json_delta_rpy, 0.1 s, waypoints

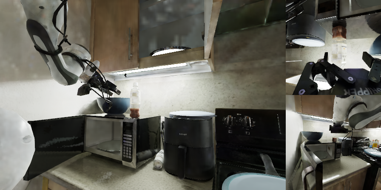R 609 190 415, 79 -39 -48, 43 90 -3, 87. Camera -30 -286 359, 90 43 7, 43 -90 1

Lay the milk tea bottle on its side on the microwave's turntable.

{"arm": {"position": {"x": 35.2, "y": -13.9, "z": -9.8}, "rotation": {"roll": -3.0, "pitch": -9.9, "yaw": -1.5}, "grip": 1.00}}
